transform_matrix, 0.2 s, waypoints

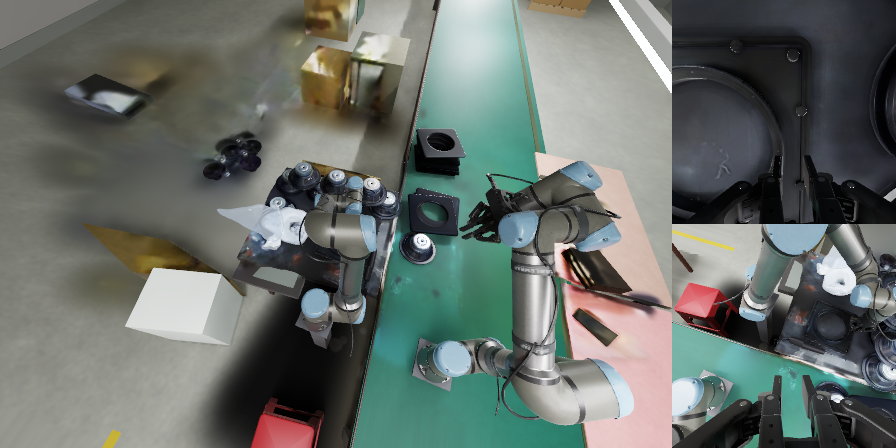R 280 -138 610, -14 48 -87, 92 39 8, 24. L 553 301 67, 0 0 -100, 100 0 0, 24. Camera -263 91 1304, 51 19 -84, 37 -93 1
right matrix: -0.378 0.916 -0.135 0.280 0.783 0.394 0.481 -0.138 0.494 0.076 -0.866 0.610; gripper: 0.024
left matrix: -0.003 1.000 0.003 0.553 1.000 0.003 -0.001 0.301 -0.001 0.003 -1.000 0.067; gripper: 0.024

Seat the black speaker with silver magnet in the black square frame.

right matrix: -0.790 0.598 -0.138 0.279 0.474 0.738 0.481 -0.138 0.389 0.314 -0.866 0.610
left matrix: -0.003 1.000 0.005 0.553 1.000 0.003 0.000 0.301 0.000 0.005 -1.000 0.067
